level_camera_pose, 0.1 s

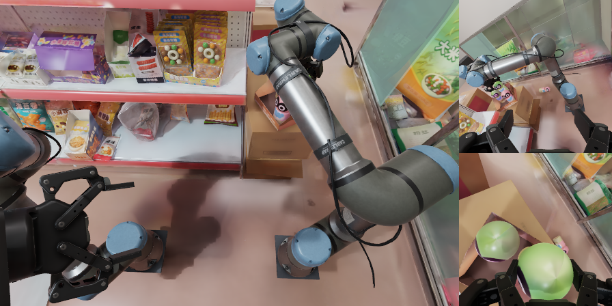R 271 627 685, 41 90 16, 79 -26 -55, 73. L -126 350 103, 78 50 37, 14 44 -89, 88. Camera 1239, 1 86 51, 100 -1 0
R568657421541590516579474445073 L469587276578550537514544411088

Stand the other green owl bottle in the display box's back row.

R568665421541590516579474445035
